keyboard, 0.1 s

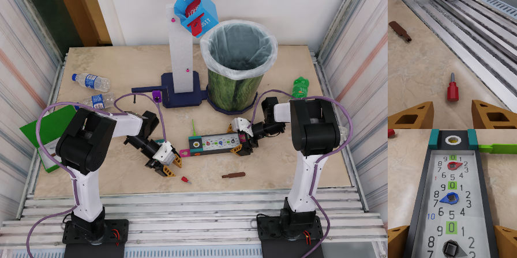R 134 943 480, -84 54 -9, -11 0 99, 68. L -67 917 358, 73 50 -46, -54 1 -84, 29. Camera 967, 0 87 49, 100 1 0

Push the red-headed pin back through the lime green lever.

R> x41 L> d1 f1 s1 i1
